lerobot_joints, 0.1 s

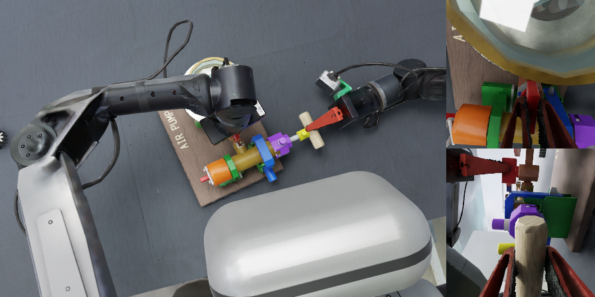R joints -2 133 -97 82 -61 -43, 321 -151 81, -19 98 1, 6 2 -100, 19. L joints -29 171 -72 14 91 -114, 354 4 121, 0 -1 -100, 25 -97 1, 7. Camera 166 75 1037, 17 -5 -98, -26 -96 0
{"right_j1.pos": -1.8, "right_j2.pos": 133.3, "right_j3.pos": -96.6, "right_j4.pos": 82.2, "right_j5.pos": -60.9, "right_j6.pos": -43.0, "right_grip.pos": 21, "left_j1.pos": -29.1, "left_j2.pos": 170.7, "left_j3.pos": -71.5, "left_j4.pos": 14.0, "left_j5.pos": 91.2, "left_j6.pos": -113.9, "left_grip.pos": 8}

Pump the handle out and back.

{"right_j1.pos": -1.5, "right_j2.pos": 131.9, "right_j3.pos": -97.9, "right_j4.pos": 82.4, "right_j5.pos": -62.7, "right_j6.pos": -43.5, "right_grip.pos": 0, "left_j1.pos": -29.1, "left_j2.pos": 170.7, "left_j3.pos": -71.5, "left_j4.pos": 14.0, "left_j5.pos": 91.2, "left_j6.pos": -113.9, "left_grip.pos": 0}
